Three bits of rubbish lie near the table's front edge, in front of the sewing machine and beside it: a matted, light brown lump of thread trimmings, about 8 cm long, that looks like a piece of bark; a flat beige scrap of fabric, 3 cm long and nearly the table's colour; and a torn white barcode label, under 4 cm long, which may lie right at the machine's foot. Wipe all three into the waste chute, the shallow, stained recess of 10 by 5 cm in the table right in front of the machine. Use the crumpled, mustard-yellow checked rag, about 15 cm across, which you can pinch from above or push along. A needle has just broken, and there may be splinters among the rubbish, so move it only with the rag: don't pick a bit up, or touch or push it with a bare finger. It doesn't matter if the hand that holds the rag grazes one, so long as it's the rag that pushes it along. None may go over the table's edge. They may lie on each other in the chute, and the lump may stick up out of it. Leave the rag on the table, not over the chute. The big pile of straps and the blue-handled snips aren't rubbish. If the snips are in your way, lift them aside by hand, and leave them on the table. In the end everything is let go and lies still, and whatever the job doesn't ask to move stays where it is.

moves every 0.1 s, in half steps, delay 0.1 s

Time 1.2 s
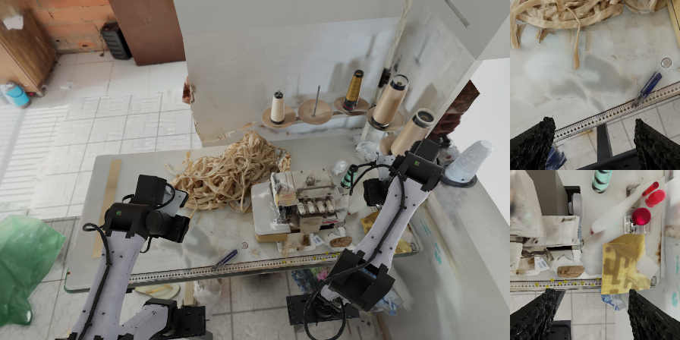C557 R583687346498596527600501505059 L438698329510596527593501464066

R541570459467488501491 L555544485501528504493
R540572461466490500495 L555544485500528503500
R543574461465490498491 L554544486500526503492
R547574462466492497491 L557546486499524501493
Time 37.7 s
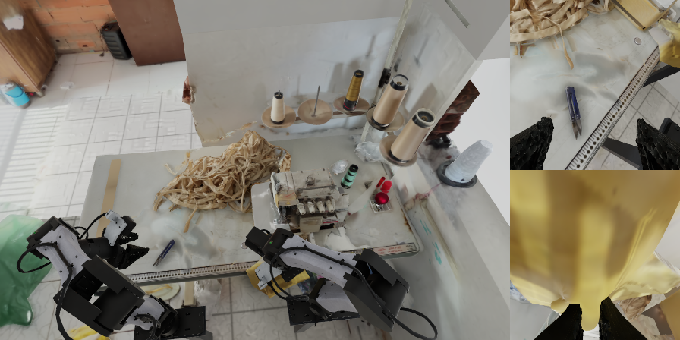C557 R520739314527595512453503588012 L410708323561572533567476430069

R448492462497554506490
R446492463496560507490
R446490463493564507490
R448492464493566504490
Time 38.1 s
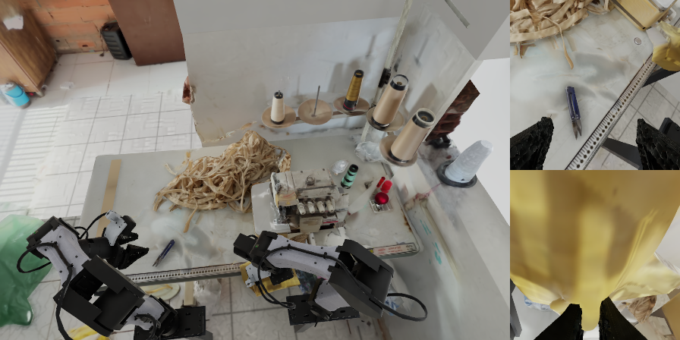C557 R514739312528596509471500596012 L410708323561572533567476430069

R449492466493564504490
R463492469491548503490
R466492474491546503490
R468492476490542501490
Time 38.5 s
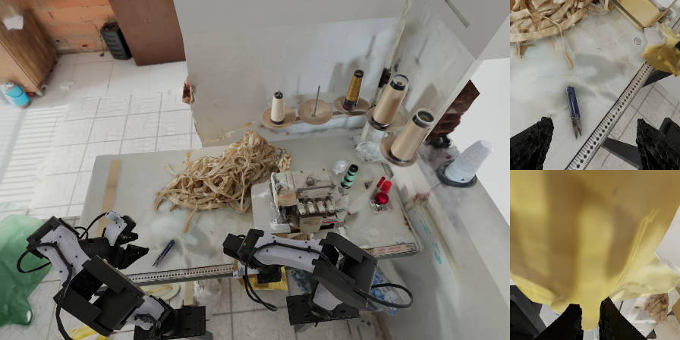C557 R508739311528596503498498600012 L410708323561572533567476430069

R466492480490540501490
R473492479490530501490
R476494481490528501490
R476494481490530501490
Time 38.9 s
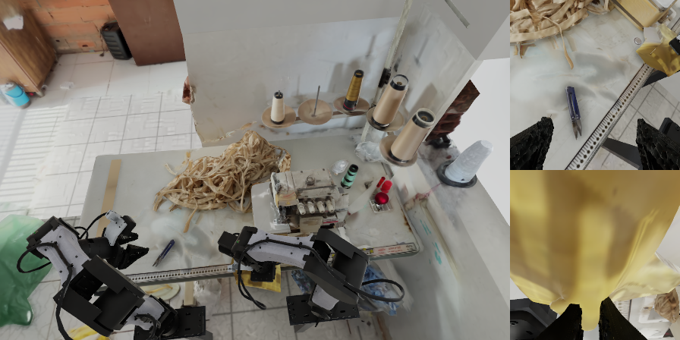C557 R505739311528596499512498599012 L410708323561572533567476430069

R473494484490532501490
R470494484490532501490
R473494484490528501490
R479494484490520501490
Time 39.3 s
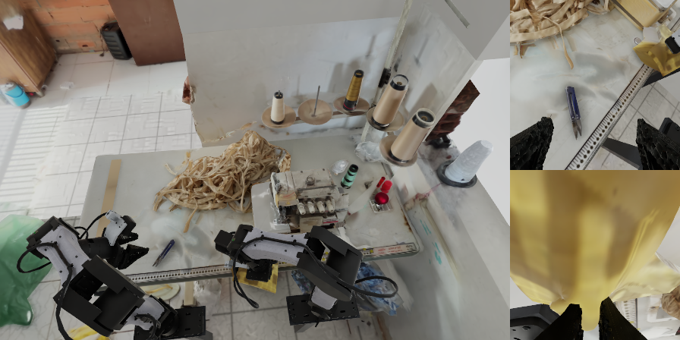C557 R503739311528596496522498597012 L410708323561572533567476430069

R483494483490516501490
R486494483491512503490
R487494484491510503490
R487494484490508501490
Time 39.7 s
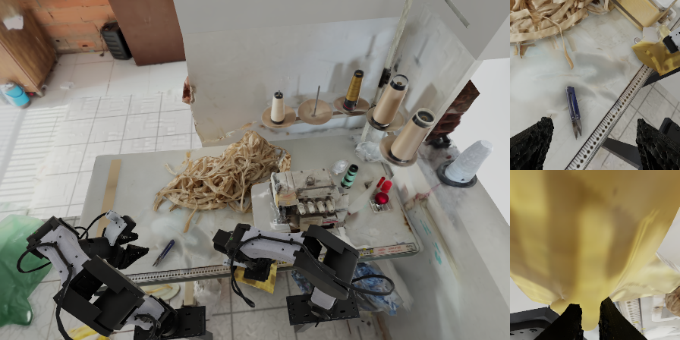C557 R502739311528596495526498597012 L410708323561572533567476430069

R492494486490506501490
R497496489494504500490
R503496492
R504496496
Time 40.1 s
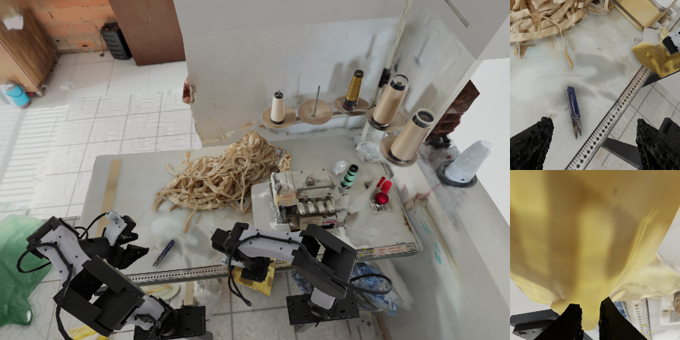C557 R500739309526596490529502596012 L410708323561572533567476430069

R506496500
R504496501
R503498503
R503498503
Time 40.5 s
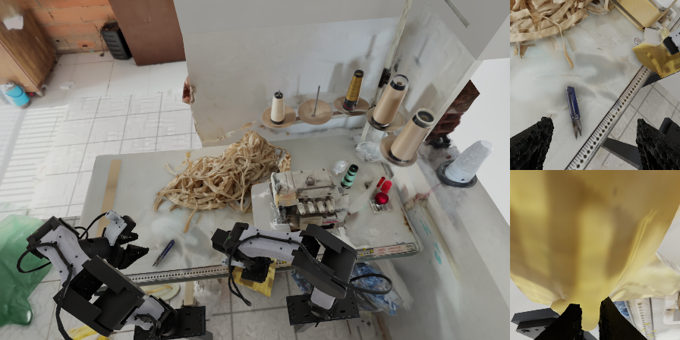C557 R501739309527596489529503596012 L410708323561572533567476430069

R501498504
R501498504
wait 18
R510500501
R521500502
R533500502500498500490
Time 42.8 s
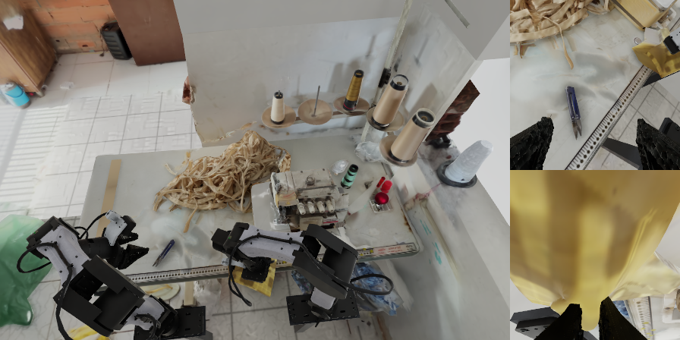C557 R501738309525596490529502596012 L410708323561572533567476430069

R545506500
R555512496496496493490
R554514495496494493490
R554512495496492493490
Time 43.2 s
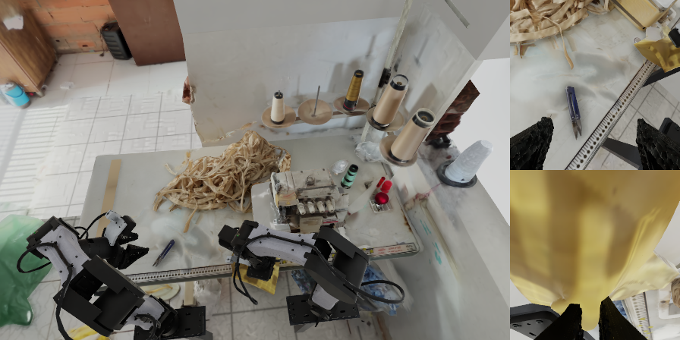C557 R506737310524597491529502596012 L410708323561572533567476430069

R554512495496492496490
R551512495496492496490
R547512493494492494490
R538512493496492493490
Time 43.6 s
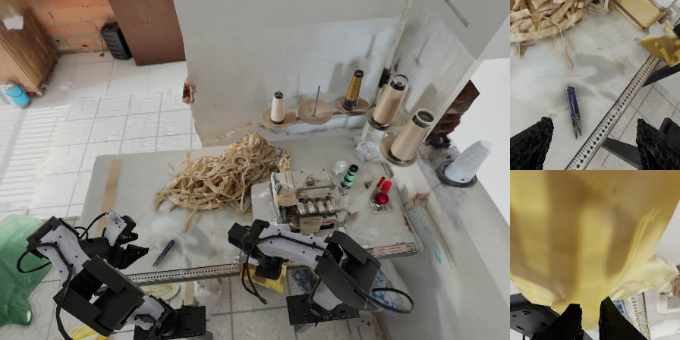C557 R511737311524597492527502596012 L410708323561572533567476430069

R531512492496494493490
R533514490496494493490
R535514490496496493490
R538514490496496493490
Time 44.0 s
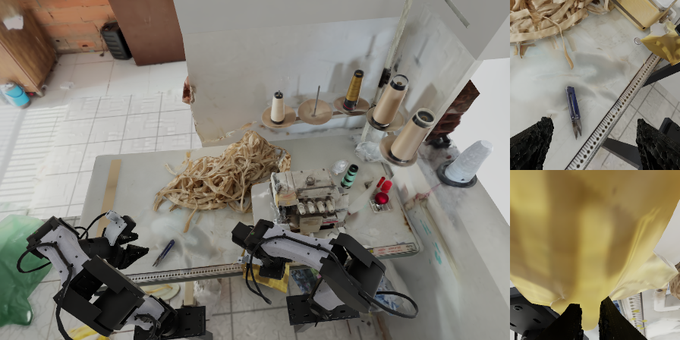C557 R513737311524597493524501597012 L410708323561572533567476430069

R537512492494496494490
R528512492494496494490
R524512490494496494490
R520514489494496494490
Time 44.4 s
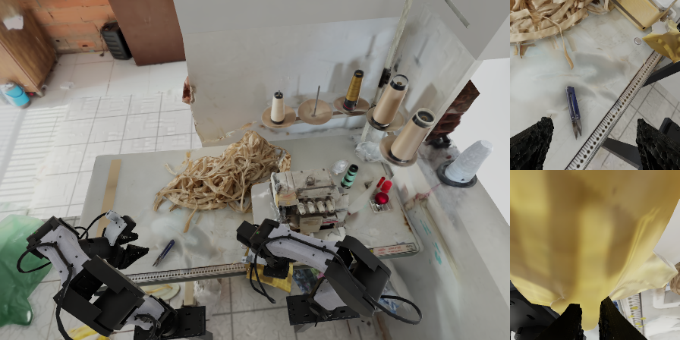C557 R515737312524597493523501597012 L410708323561572533567476430069

R520514489496498493490
R520512489496498493490
R520512489496500493490
R514510492496500496490
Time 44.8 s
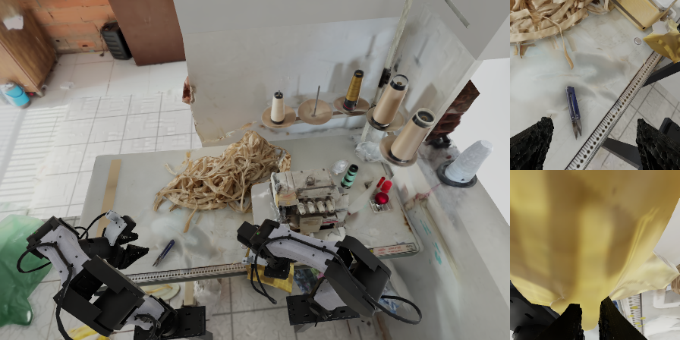C557 R517738311526596492522502597012 L410708323561572533567476430069

R509506494
R503504497
hold
hold
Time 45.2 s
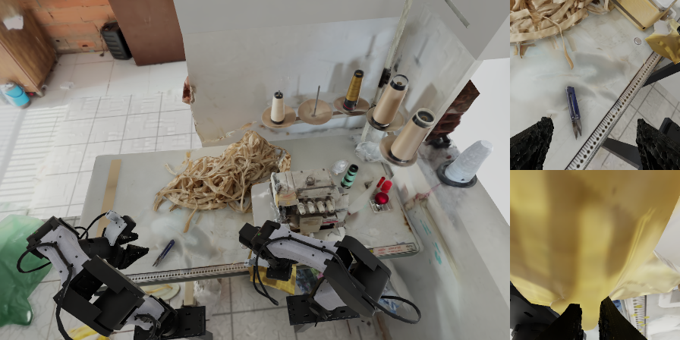C557 R518738310527596491522502597012 L410708323561572533567476430069

hold
hold
hold
R493500490499486501490
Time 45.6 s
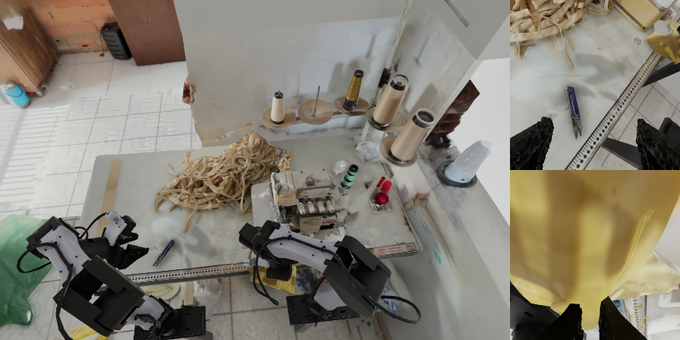C557 R518738310527596491522502597012 L410708323561572533567476430069

R487498482500472503490
R477496480500460503490
R469494483501452504490
R466496491501454504490
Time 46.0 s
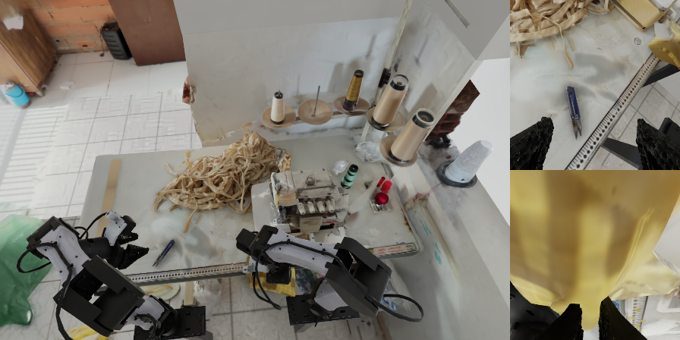C557 R516739307528596494507504600012 L410708323561572533567476430069

R465496498501458504490
R465496504501464504490
R466494505501474504490
R462496507501478504490
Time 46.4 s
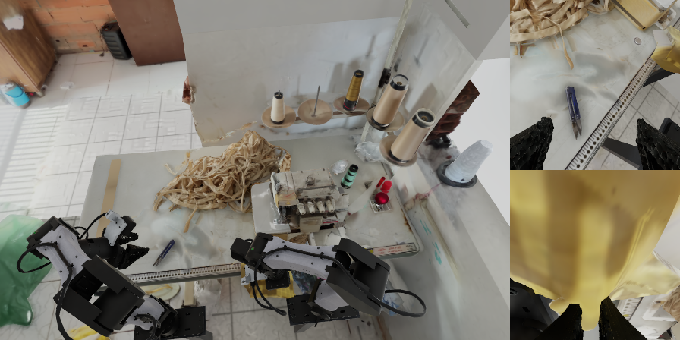C557 R514738306529596499489504599012 L410708323561572533567476430069

R459496507503478506490
R456496507503476506490
R455496508504474507490
R455496508504478507490
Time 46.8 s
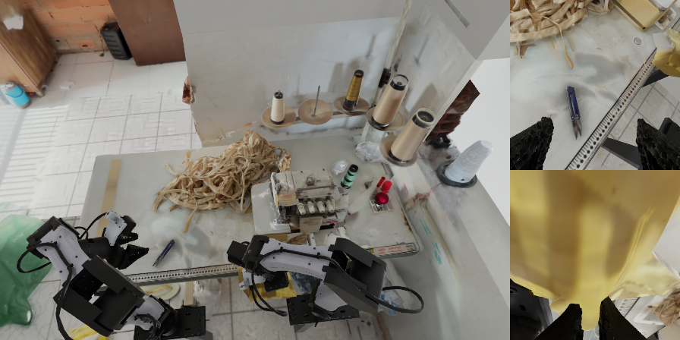C557 R512738305530595501480505598012 L410708323561572533567476430069

R460496511504484507490
R463496511504490507490
R466496511503494509490
R466496511503494509490
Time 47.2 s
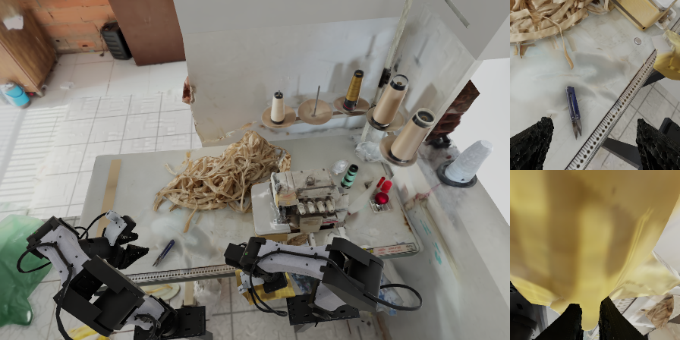C557 R511738305530595502475506597012 L410708323561572533567476430069

R469496511506496509490
R469496511506496509490
R473498510504496507490
R482500507
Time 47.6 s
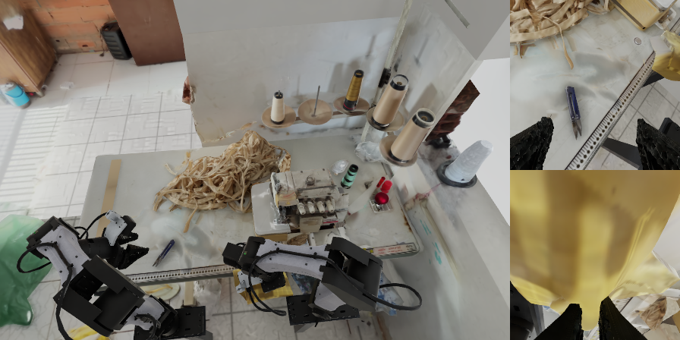C557 R508738306527596504473504596012 L410708323561572533567476430069

R490500504
R496500501
hold
hold
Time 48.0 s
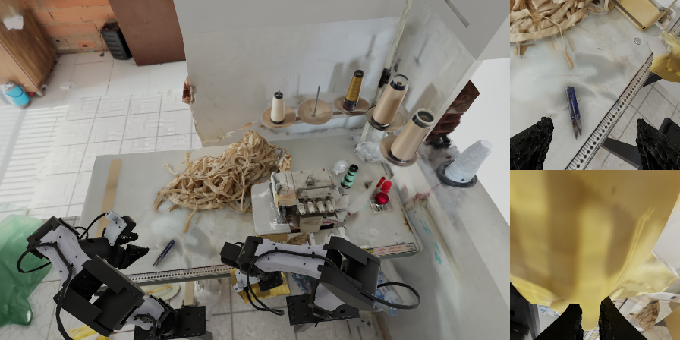C557 R507738307527596505473503596012 L410708323561572533567476430069

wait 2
R470498501500504500490
R442496504
R438496502500506497490
R435496505500512497490
R436496507500516497490
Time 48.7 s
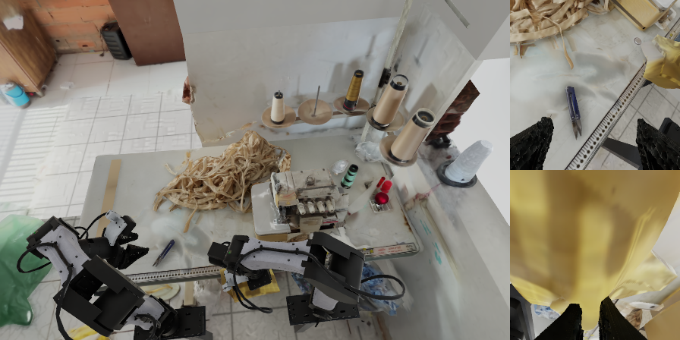C557 R497737308526596506471502596012 L410708323561572533567476430069

R452496505499514496490
R458496511499514493490
R460496520496516490490
R473496515496514490490
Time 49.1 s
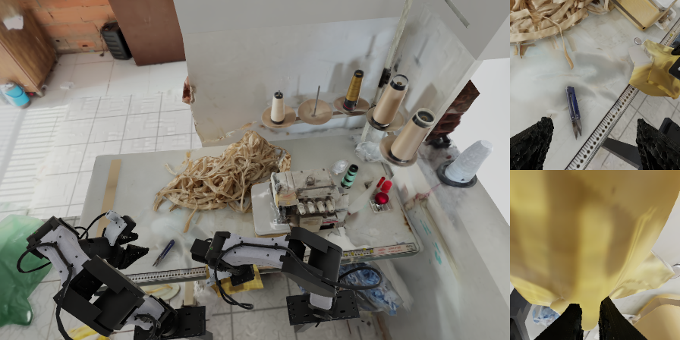C557 R483737312525597506474500596012 L410708323561572533567476430069

R480498528496516490490
R487496541496516487490
R494498537496516487490
R497500542496514487490
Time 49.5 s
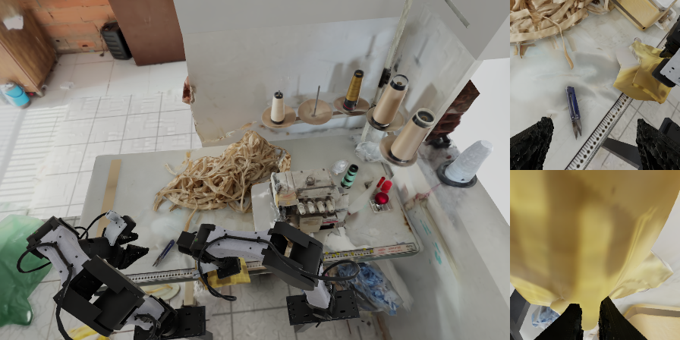C557 R474737318524597506478500598012 L410708323561572533567476430069

R505502545494512486490
R510500538496510487490
R514504543496508487490
R522504537494504486490
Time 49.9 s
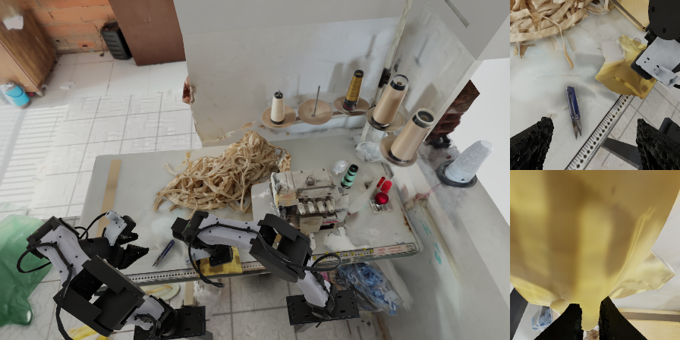C557 R471737325525597505482500598012 L410708323561572533567476430069

R518504538494504489490
R522504528494504489490
R525502523494504489490
R524502519494504489490
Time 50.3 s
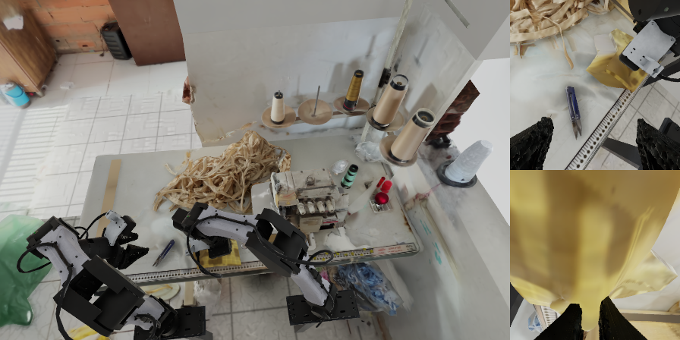C557 R470738330525597505483500599012 L410708323561572533567476430069

R524504519494504489490
R525506517493504487490
R524506516493504487490
R524504516494504489490
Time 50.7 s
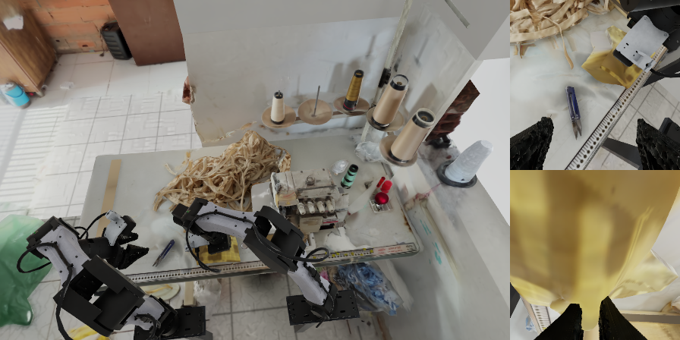C557 R469738334525597504484500599012 L410708323561572533567476430069

R525504514494504489490
R527504510494504489490
R525504506494504489490
R528504500494504489490
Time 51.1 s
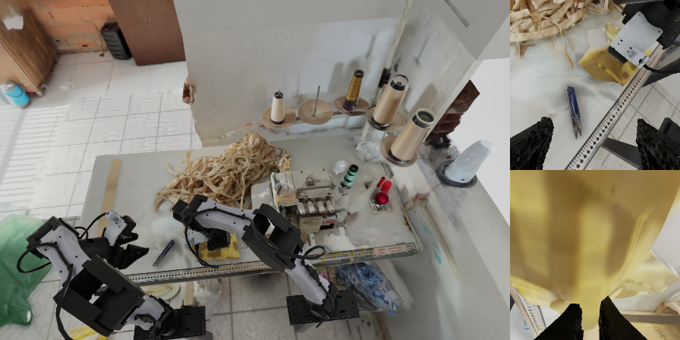C557 R469738336526597505484499599012 L410708323561572533567476430069

R527504499494504489490
R527504499493504490490
R527504499493504490490
R525504497493504490490
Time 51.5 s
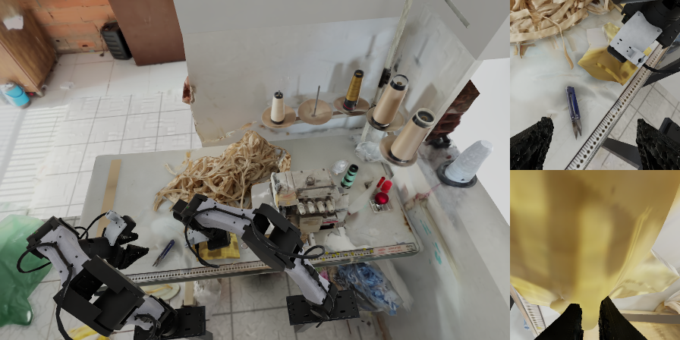C557 R470738336527596504485500599012 L410708323561572533567476430069

R518504496494502491490
R511502494497500494490
R507502496
R504502496
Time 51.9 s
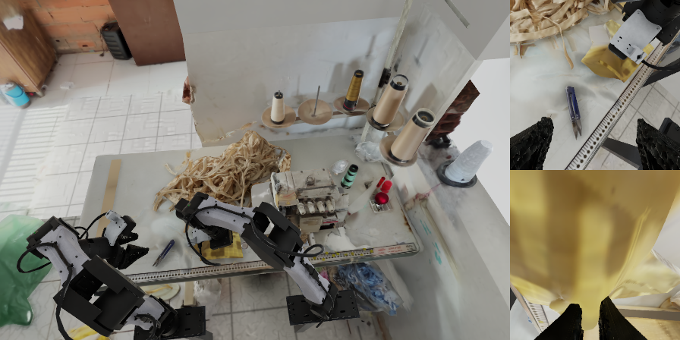C557 R472738336530595502486502599012 L410708323561572533567476430069

R503502497
R503502497
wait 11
R501502499500500500540
R501502499500500500540
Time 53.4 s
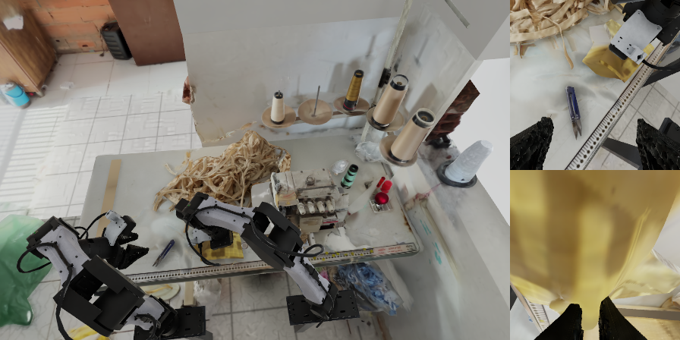C557 R473739336531595502486503599022 L410708323561572533567476430069

R499500501500500500540
R494500503500502503525
R491498503501502504519
R491498503501500504509
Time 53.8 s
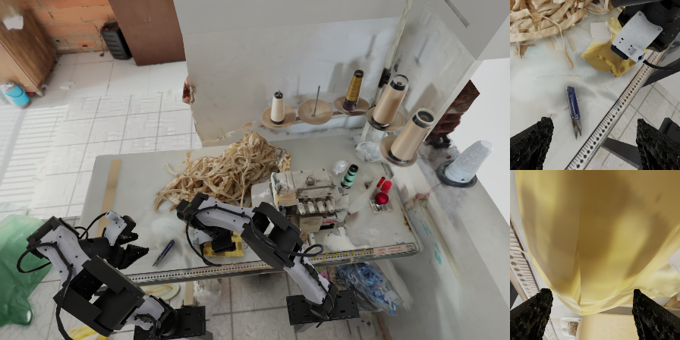C557 R474739335533595501486504599073 L410708323561572533567476430069

R489500506
R489500506
R489500506
R489500506
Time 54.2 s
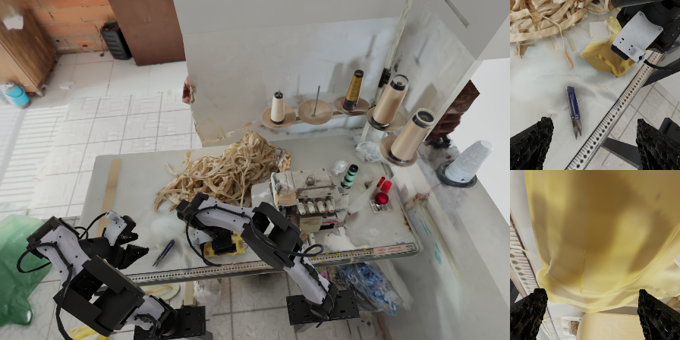C557 R474739336532595501486504599074 L410708323561572533567476430069

R490498504
R489464500500502506500
R489432497500502506500
R493404493497504514500
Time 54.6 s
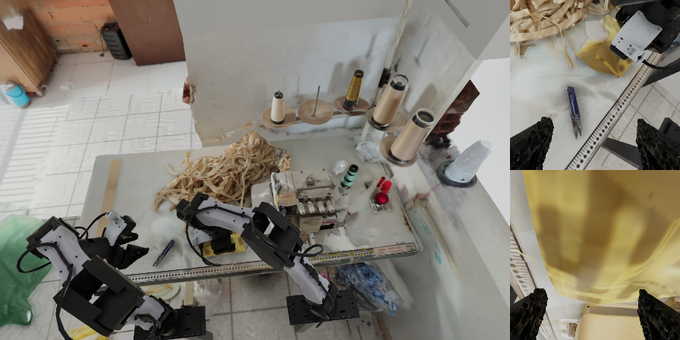C557 R472737337530595503486502599074 L410708323561572533567476430069

R506388483494506520500
R523384472491510531500
R528376472491512542500
R534382469490512549500
